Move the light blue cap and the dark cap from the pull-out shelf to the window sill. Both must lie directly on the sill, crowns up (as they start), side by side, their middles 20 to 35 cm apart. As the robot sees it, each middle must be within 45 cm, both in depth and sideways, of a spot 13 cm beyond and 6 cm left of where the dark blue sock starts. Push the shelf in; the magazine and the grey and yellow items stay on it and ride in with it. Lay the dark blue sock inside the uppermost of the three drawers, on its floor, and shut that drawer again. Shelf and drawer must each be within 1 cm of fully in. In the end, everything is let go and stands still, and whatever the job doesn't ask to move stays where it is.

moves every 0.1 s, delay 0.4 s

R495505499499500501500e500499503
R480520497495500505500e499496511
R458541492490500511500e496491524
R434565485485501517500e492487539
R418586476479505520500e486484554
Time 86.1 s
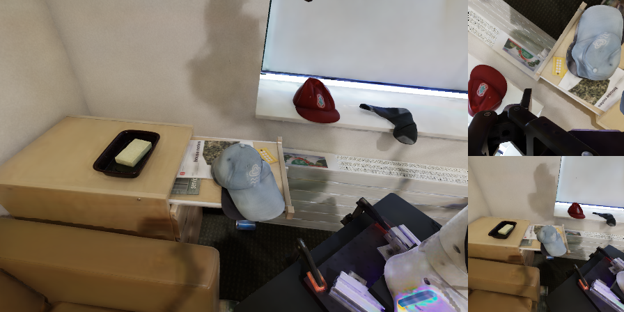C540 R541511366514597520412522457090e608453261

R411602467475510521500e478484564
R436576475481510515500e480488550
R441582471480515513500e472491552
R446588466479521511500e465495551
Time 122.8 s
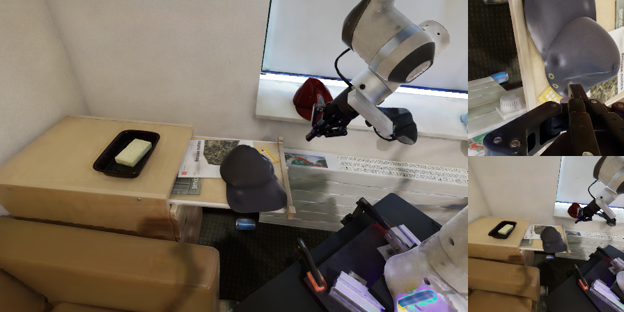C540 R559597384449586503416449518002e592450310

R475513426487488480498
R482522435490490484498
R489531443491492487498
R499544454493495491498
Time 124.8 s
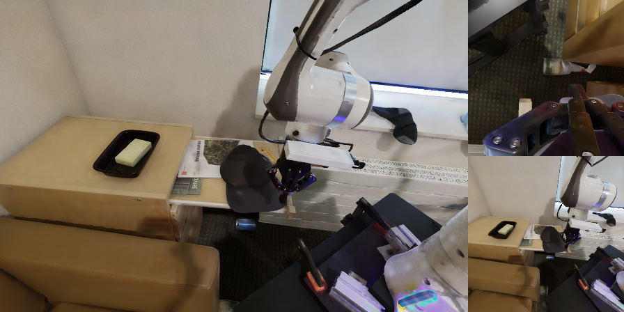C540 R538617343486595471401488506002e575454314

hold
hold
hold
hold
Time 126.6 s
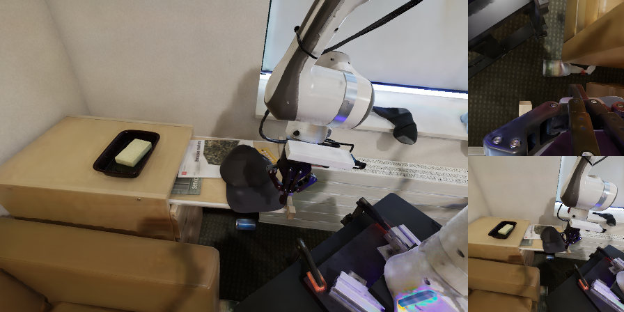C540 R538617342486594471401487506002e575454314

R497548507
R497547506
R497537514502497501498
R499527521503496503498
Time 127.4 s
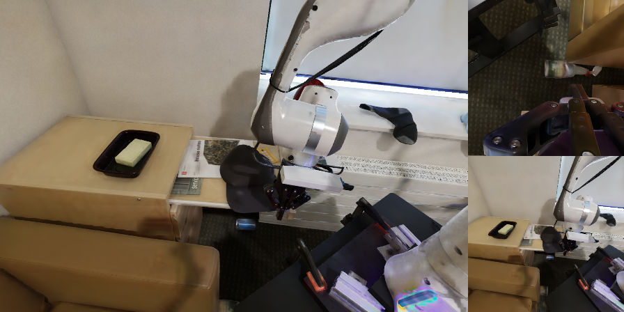C540 R540636343486594470401487505002e565466331

R505510538506494504498
R508510541506494503498
R510511543506494503498
R511511544506493502498
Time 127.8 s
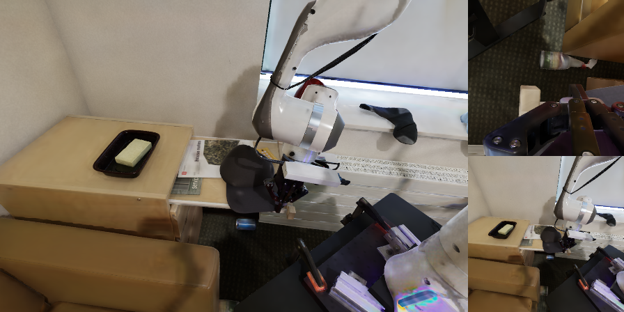C540 R540637351482595473402482502002e567469335

R511512544505493502498
R510512544505493502498
R509512543505493502498
R509511542504493502498
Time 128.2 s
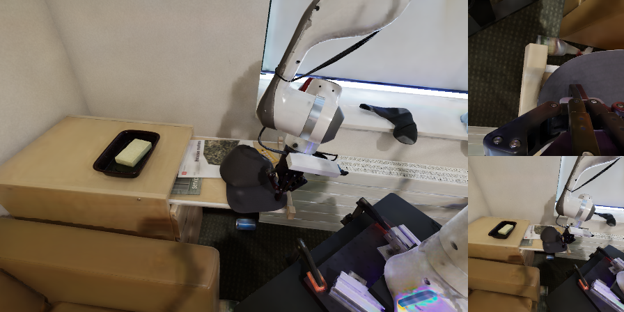C540 R542637362479595478403478497002e569470338

R508511541504493502498
R507511540504493502498
R505511539504493502498
R504512538504493502498
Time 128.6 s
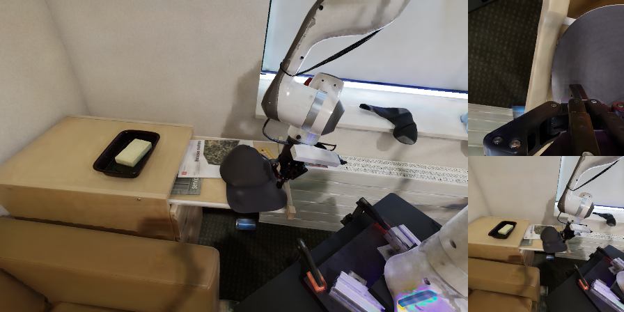C540 R545637375478596483403476490002e572471341

R503512537504493501498
R503512537504493501498
R504495527502494500498
R507477516501495500498
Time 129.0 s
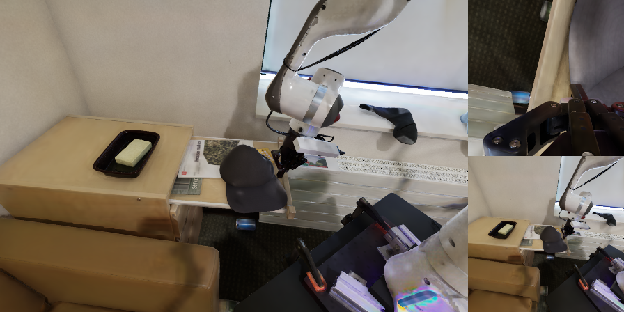C540 R547637386477596487404475485002e574473344

R500457511501495498498
R492441509501495497498
R482432508502495495498
R475430506503495493498
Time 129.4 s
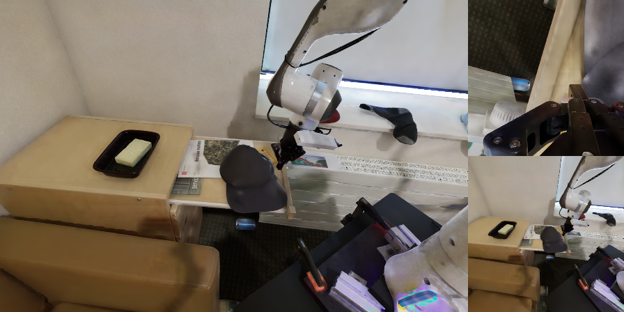C540 R548636396476597489406475479002e575474345

R468441507503495492498
R464452509502495492498
R461471513502495493498
R460487519502496493498
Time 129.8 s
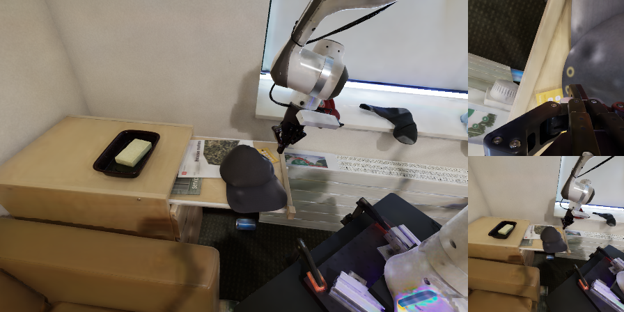C540 R547623401477597490406475475002e576468339

R462498522502496493498
R461506525501496493498
R459511527501497493498
R457514529501497493498
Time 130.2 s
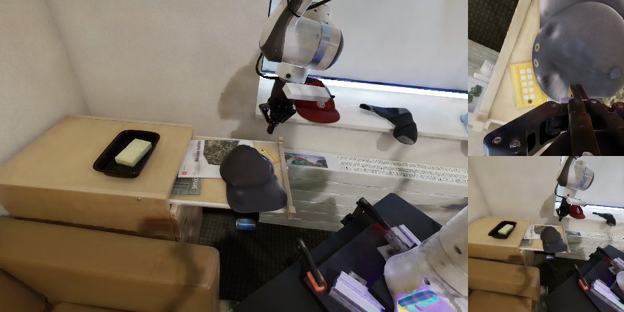C540 R534604404483598492407481468002e574461328

R468515524501498494498
R467515525502497494498
R465515526502497494498
R459513528502497493498
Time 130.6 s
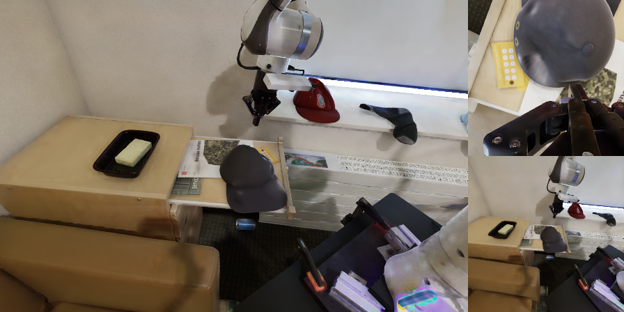C540 R522601409487599493408485465002e569463329

R467513523502498494498
R465514524502497494498
R464515525502497494498
R459514528502497493498
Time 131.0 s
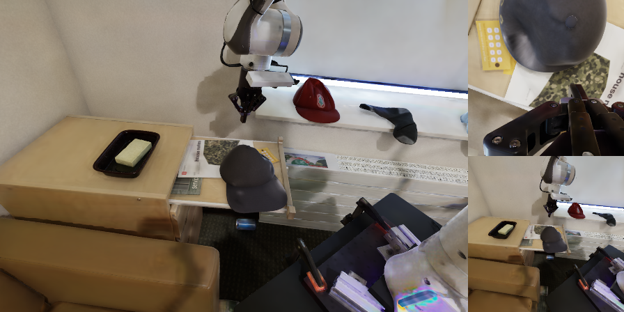C540 R512601414490599493408488462002e564468332

R467514524502498494498
R464515525502498494498
R463516526502497494498
R460515527503497494498
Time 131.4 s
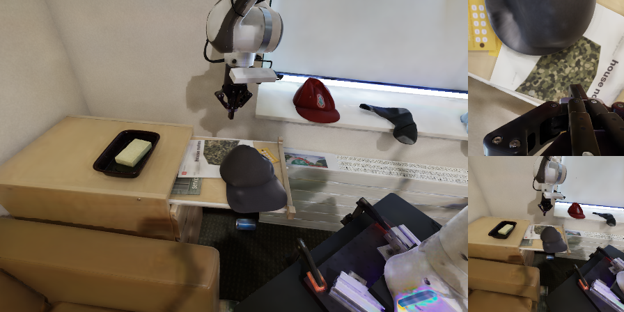C540 R502601419493600494409491459002e558473335

R466515524503498494498
R469516522503498494498
R473516521503498494498
R476515520503499495498
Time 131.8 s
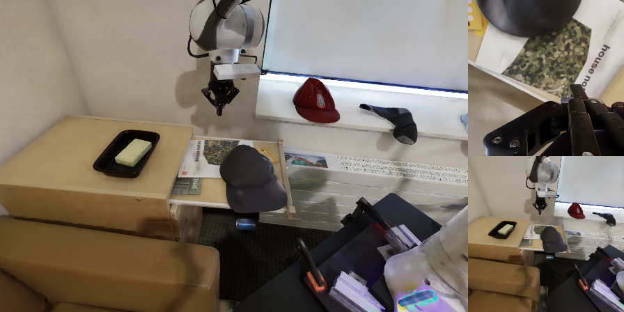C540 R492601423495600495410494457002e553480338

R479515519503499495498
R482515517502499496498
R485514515502499496498
R487514514502500496498
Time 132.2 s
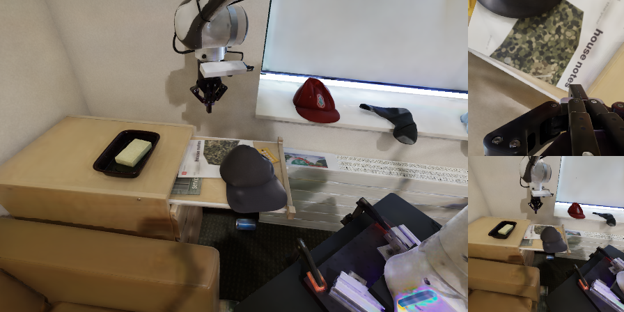C540 R483602427498600496411496454002e549488341

R488514512502500496498
R489514512503500496498
R489514511503500496498
R492514510503500496498
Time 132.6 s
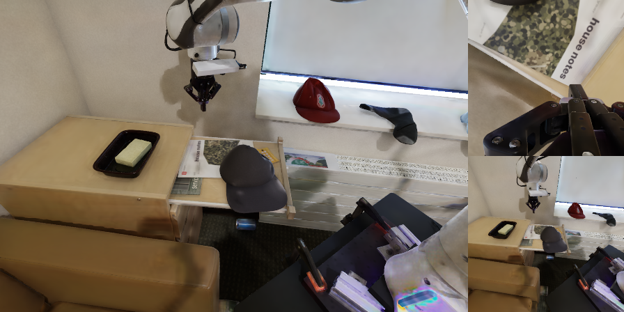C540 R479602430499600496412497453002e546493342

R494514508502500496498
R497513507502500496498
R498513507502501497498
R499513506502501497498
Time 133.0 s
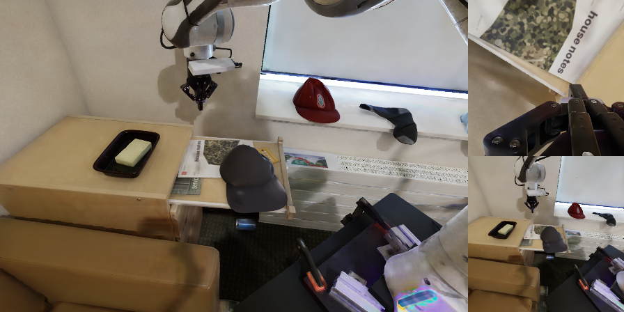C540 R476602432500600496412498452002e545497344

R500513505502501497498
R499512504502500497498
R499508503
R499504502
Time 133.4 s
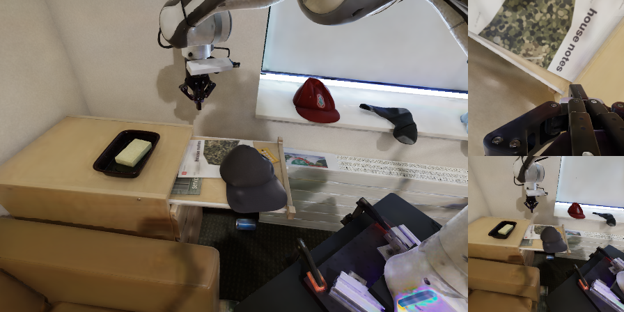C540 R475602433501600497412499452002e544499344

hold
R500497501
R501497500
R501498499
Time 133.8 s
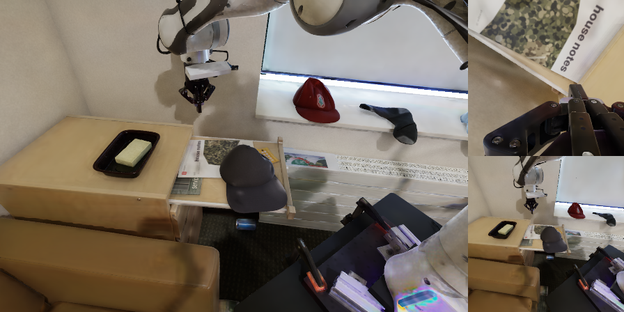C540 R475606433503600498412502452002e543502345

R501499498
R501500498
R501500498
R501500498
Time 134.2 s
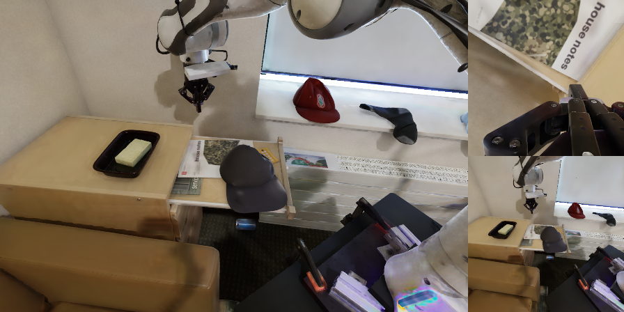C540 R474606434504600499412503452002e543503345

R501500498
R501500498
R501500498
R501500498
R501500498
R501499498
hold
hold
R500498499
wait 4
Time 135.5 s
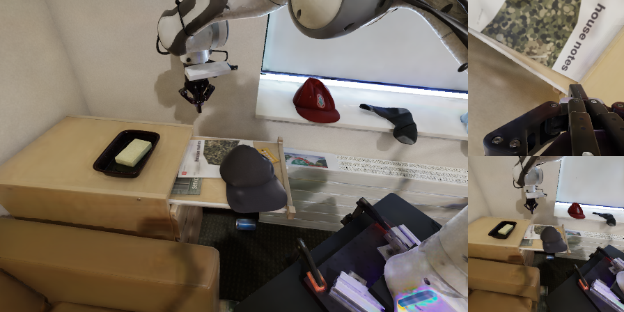C540 R475606434504600498412503453002e543503345

hold
hold
R507501488499500502498
R516500476498501504498
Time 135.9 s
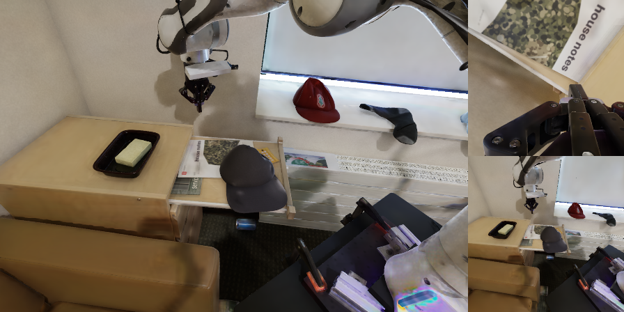C540 R475605434504600498412503453002e543502344

R523499465498501505498
R520497469498501505498
R523495464497500505498
R525494461497500506498
R528496457497501506498
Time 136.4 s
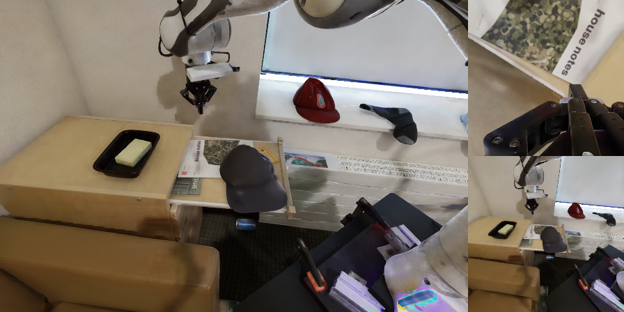C540 R477606431503600498412502453002e544499343

R522496466498501505498
R523495465498501506498
R523495465498501507498
R526496461498501507498
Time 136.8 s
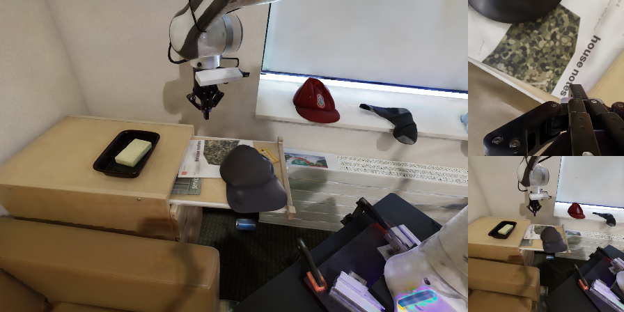C540 R483606422500600495412498453002e548487339

R521496471498501506498
R522495471498501506498
R523494470498502507498
R525495466498502507498
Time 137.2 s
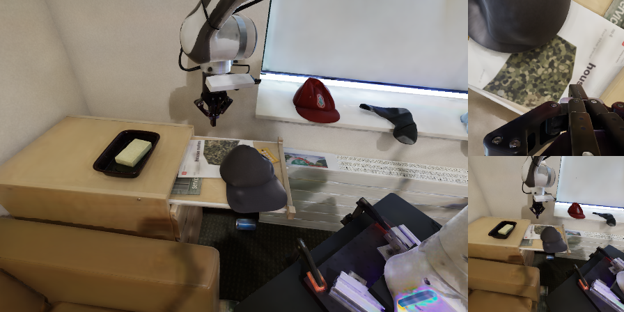C540 R490606411497600493411494454002e552478334

R520495475499502506498
R521494474499502506498
R521493473499502507498
R524494468499502508498
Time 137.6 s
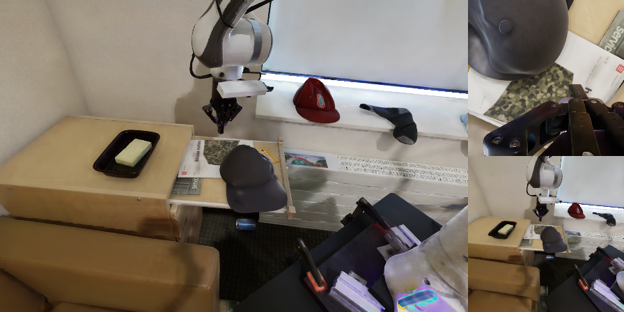C540 R496606402494599491411490455002e556471331

R519494477500501506498
R520494476500502506498
R521493475499502506498
R523494470499502507498
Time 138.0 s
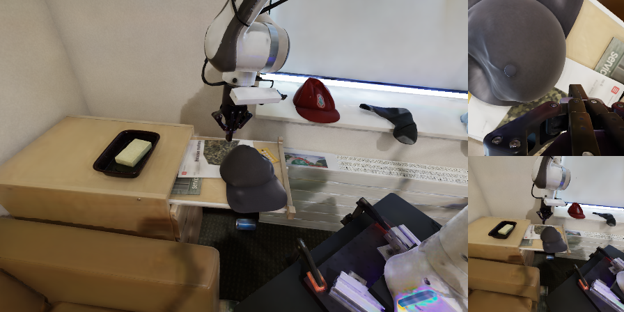C540 R503606391489599488411485456002e562465326

R518494480500502506498
R519493479500502506498
R520493477500502506498
R523493472500502507498
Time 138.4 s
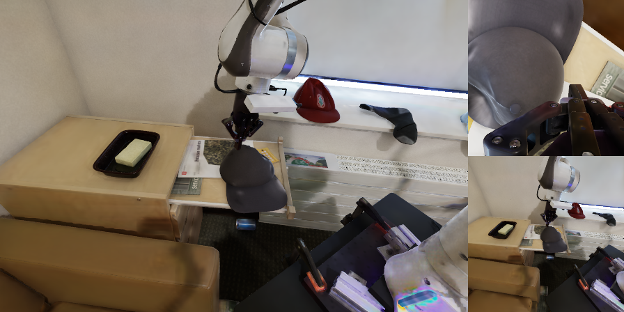C540 R510606381486598486412481457002e567460321

R517494481500502506498
R518495480501502506498
R518497479501502506498
R520500475500502506498
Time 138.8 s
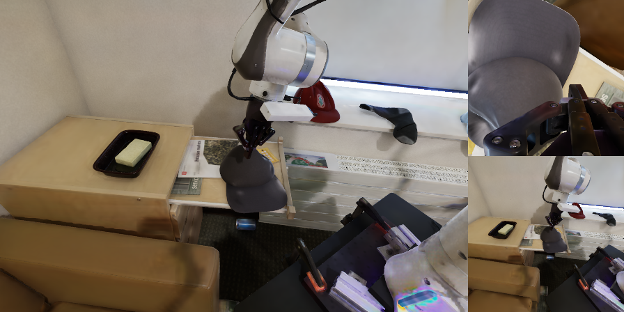C540 R517606371482597483412476458002e572456317

R521507474500502505498
R521513475501502504498
R518517478502502504498
R515524481502502503498
